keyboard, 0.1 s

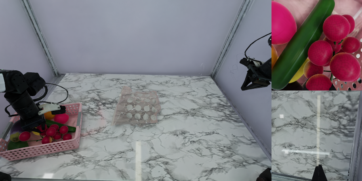R 445 336 422, -20 95 23, 98 20 0, 0. L -380 481 318, 0 100 -2, 58 -1 -81, 24. Camera 574, 1 65 76, 100 -2 0

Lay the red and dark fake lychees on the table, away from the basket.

L> r13 i1 x6
